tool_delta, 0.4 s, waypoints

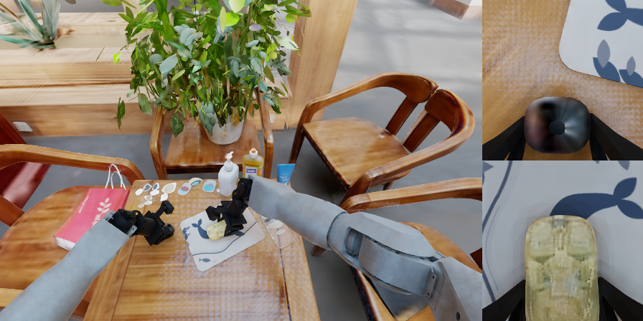R -65 810 430, -45 87 -21, -41 0 91, 59. L -275 814 420, 37 87 33, 67 0 -74, 50. Base. Camera 829, 0 72 69, 100 0 0

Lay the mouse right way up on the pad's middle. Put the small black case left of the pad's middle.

R500502500499499501485 L500501500500500500477 B500500500
